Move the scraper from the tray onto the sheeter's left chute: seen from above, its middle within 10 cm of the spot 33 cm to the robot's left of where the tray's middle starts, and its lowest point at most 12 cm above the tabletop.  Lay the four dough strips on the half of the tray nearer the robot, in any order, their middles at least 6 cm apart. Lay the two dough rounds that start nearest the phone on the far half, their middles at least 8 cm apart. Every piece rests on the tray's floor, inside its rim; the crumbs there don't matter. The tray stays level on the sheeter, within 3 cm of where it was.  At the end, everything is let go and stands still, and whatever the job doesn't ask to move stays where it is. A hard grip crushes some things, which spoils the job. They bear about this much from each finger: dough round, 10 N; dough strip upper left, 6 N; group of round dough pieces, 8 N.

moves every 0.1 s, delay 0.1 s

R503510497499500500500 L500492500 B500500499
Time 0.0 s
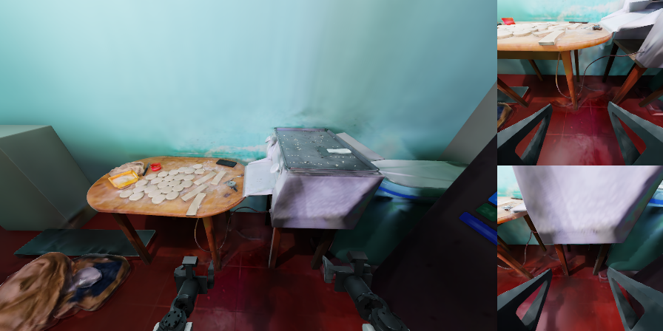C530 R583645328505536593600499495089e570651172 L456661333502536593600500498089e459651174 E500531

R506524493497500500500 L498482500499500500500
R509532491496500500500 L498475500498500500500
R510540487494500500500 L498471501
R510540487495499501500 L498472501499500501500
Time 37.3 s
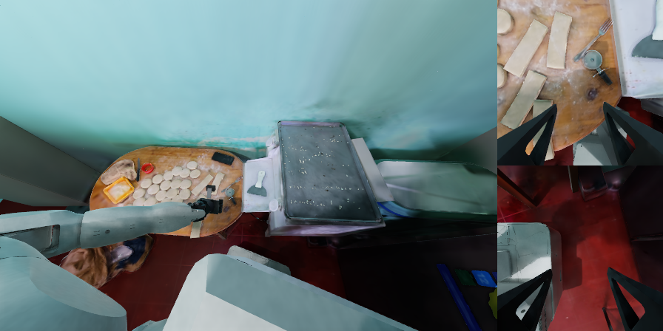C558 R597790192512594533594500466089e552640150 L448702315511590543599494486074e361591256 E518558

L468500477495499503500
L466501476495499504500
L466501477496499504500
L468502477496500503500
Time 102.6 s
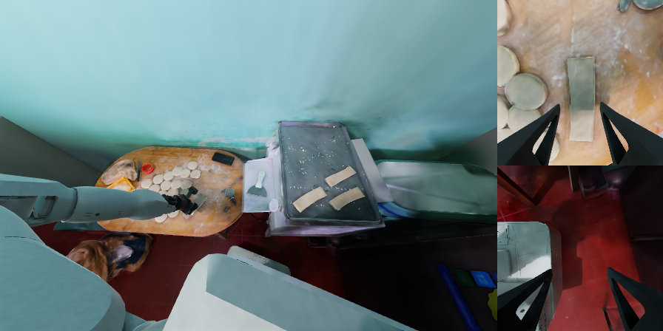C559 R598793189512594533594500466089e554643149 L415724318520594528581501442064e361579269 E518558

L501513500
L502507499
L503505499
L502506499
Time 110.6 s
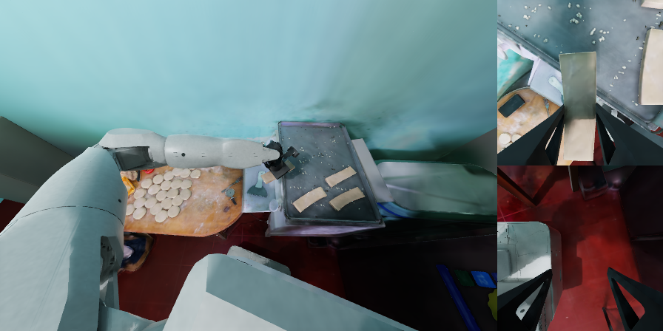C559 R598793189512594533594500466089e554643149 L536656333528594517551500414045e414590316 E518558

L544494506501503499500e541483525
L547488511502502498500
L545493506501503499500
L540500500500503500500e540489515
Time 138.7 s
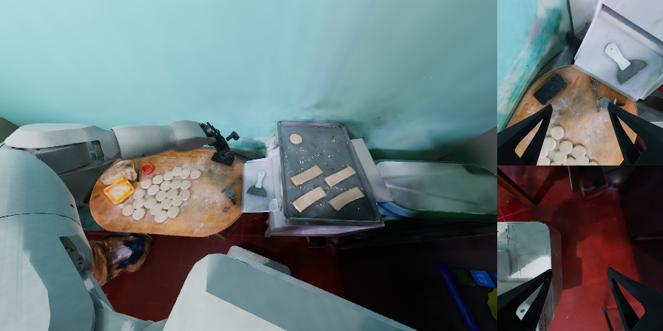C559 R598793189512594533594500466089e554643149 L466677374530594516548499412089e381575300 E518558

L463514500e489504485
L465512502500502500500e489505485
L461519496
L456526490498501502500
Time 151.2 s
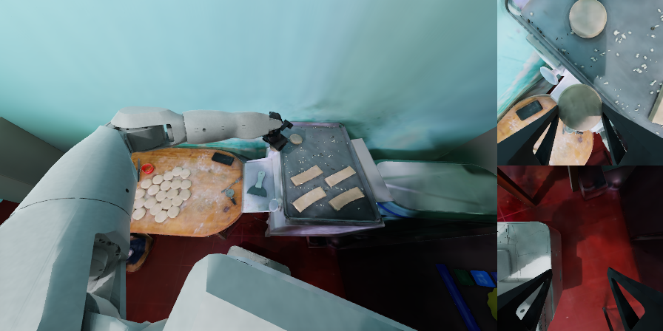C559 R598793189512594533594500466089e554643149 L539654374525594523566501425063e426580324 E518558

L541501497e537493512
L541496501501499500500
L543493503
L543499498500499499500
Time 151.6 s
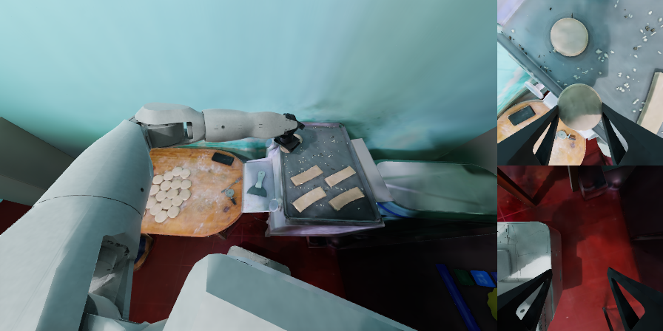C559 R598793189512594533594500466089e554643149 L553654374524594524568501427063e439581327 E518558

L539507496
L534510497e533501502
L523509496e522498502
L513512497
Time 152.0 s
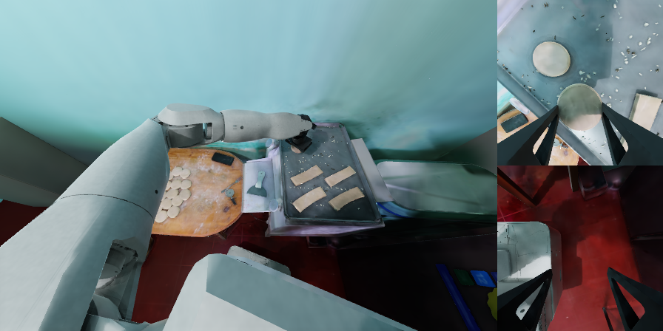C559 R598793189512594533594500466089e554643149 L565659372523594523568501427063e451582328 E518558

L510511500
L507513501
L505513498
L504513494
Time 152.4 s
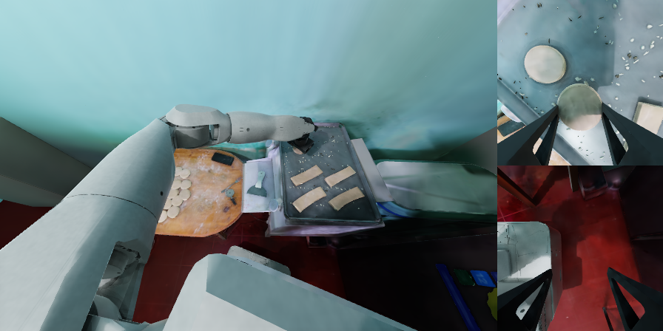C559 R598793189512594533594500466089e554643149 L567661374524594524569501428063e454582327 E518558

L503510496
L502507498
L502507499
L503508498
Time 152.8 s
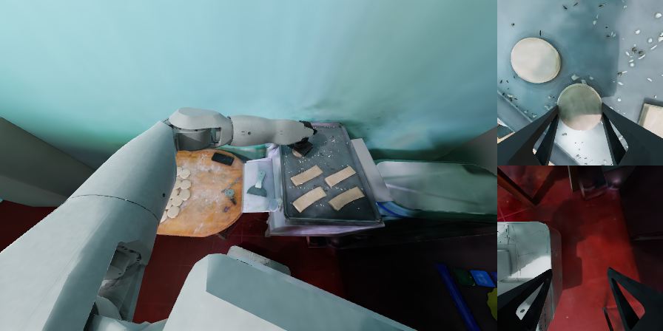C559 R598793189512594533594500466089e554643149 L567665373524594523569501427063e455584327 E518558

L503508498
L503504497
L502503496
L502501497
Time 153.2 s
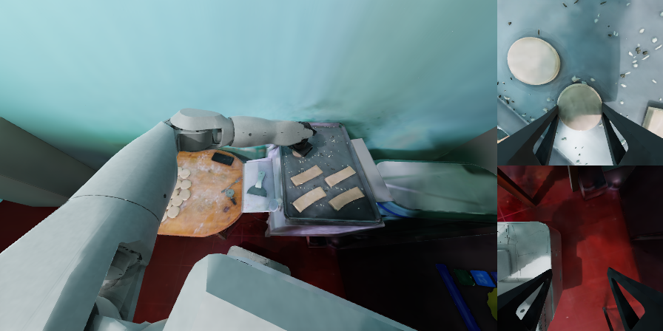C559 R598793189512594533594500466089e554643149 L567666374524594524569501427063e456585326 E518558

L502501498
L502501498
L502500498
L501500498
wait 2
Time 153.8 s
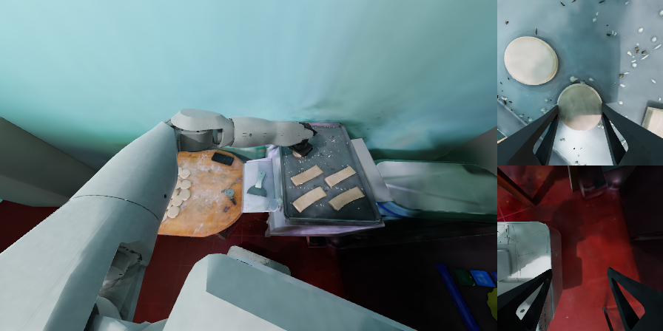C559 R598793189512594533594500466089e554643149 L568667373524594524569500427063e456585326 E518558

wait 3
L500499500500499500527
L500499501500499500527
L500488500500500500515
L500477499
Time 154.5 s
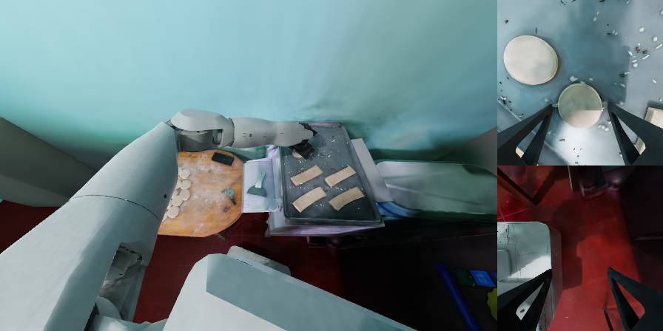C559 R598793189512594533594500466089e554643149 L568667373524594524569501428089e455584327 E518558

L493467498
L485459502
L473467502
L466477500
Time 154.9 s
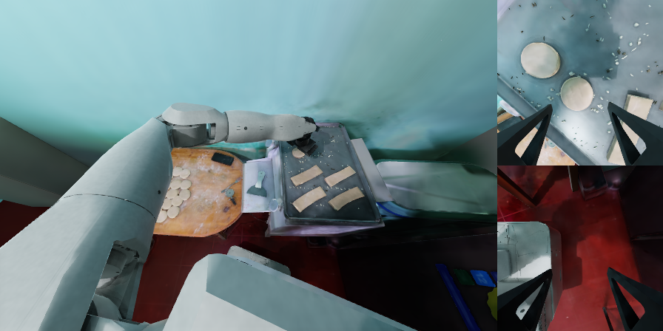C559 R598793189512594533594500466089e554643149 L565653371525594524568500427089e449580328 E518558

L463485498
L461491495
L462491495
L466491496
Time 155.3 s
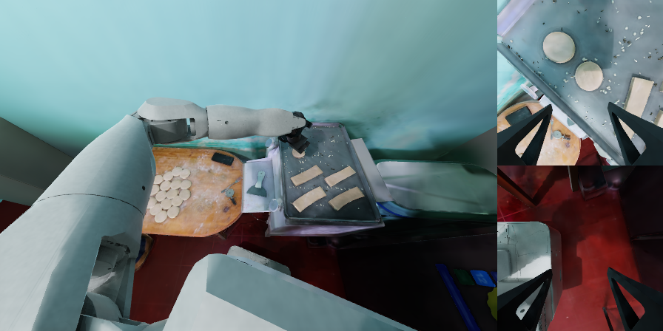C559 R598793189512594533594500466089e554643149 L553649369525594523569500427089e438577328 E518558

L475493499e478488498
L480494499e482488499
L484492499
L487492498
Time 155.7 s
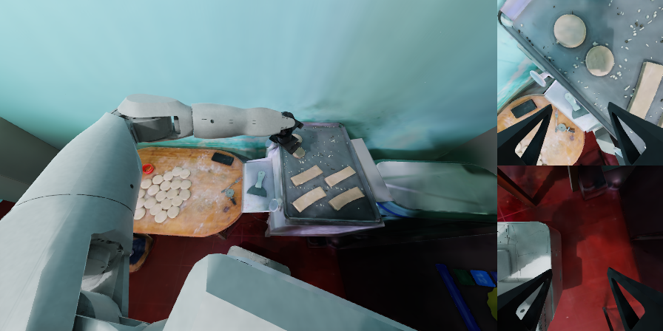C559 R598793189512594533594500466089e554643149 L543648367524594523568501427089e428574327 E518558

L487494500
L491496501
L492496501
L492496500
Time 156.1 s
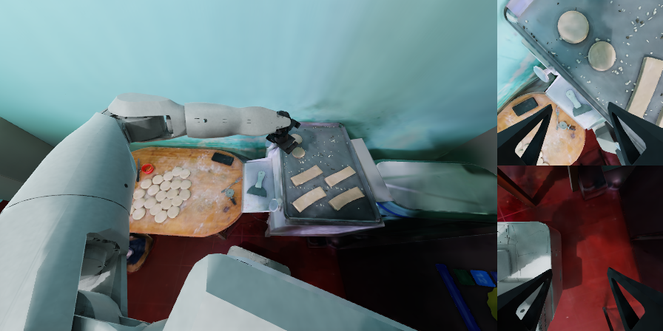C559 R598793189512594533594500466089e554643149 L540647367524594523569501427089e424573326 E518558

L491496500
L490496500
L490496500
L493497501
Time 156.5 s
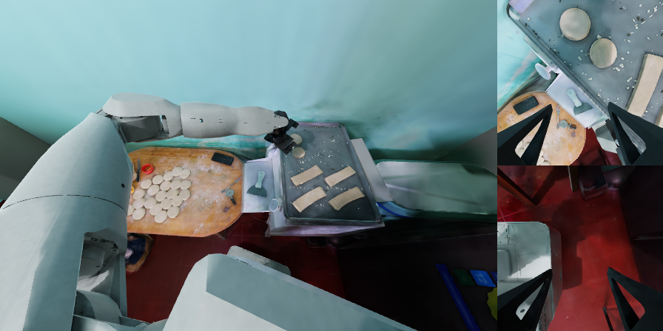C559 R598793189512594533594500466089e554643149 L537646366524594523569500427089e422572326 E518558

L496497502
L498497501
L498497501
L498498501
L498498501
L499498501
hold
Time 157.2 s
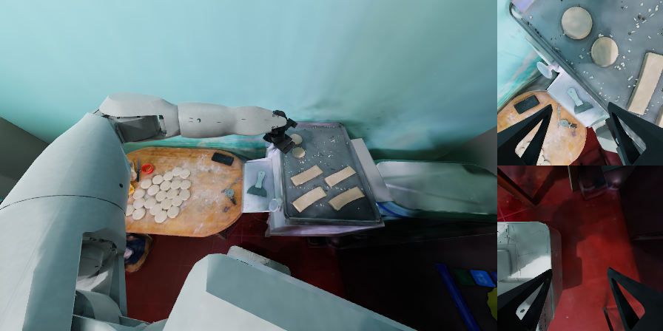C559 R598793189512594533594500466089e554643149 L537646366524594523569500427089e421572325 E518558

hold
hold
hold
hold
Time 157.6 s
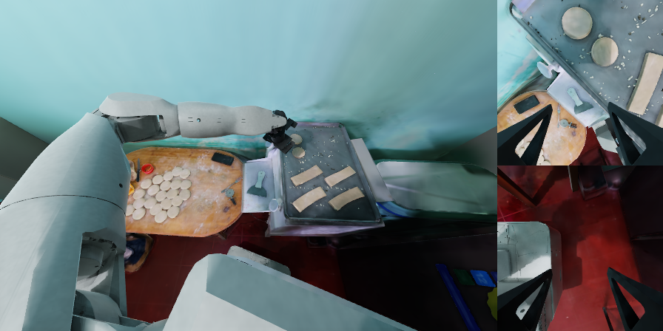C559 R598793189512594533594500466089e554643149 L537646366524594523569500428089e421572325 E518558

hold
hold
hold
hold
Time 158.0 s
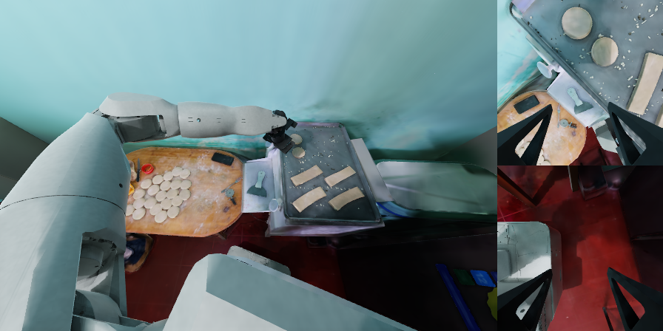C559 R598793189512594533594500466089e554643149 L537646366524594523569500428089e421572325 E518558

hold
hold
hold
hold
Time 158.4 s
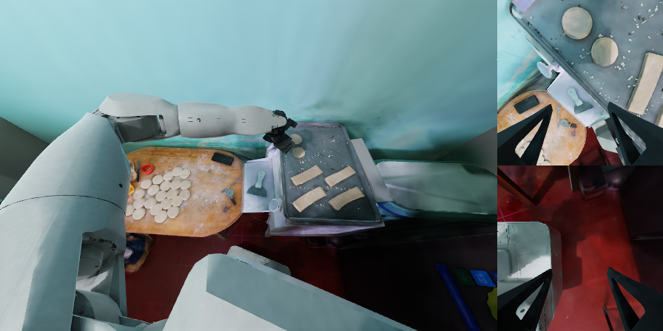C559 R598793189512594533594500466089e554643149 L537646366524594523569500428089e421572325 E518558

done
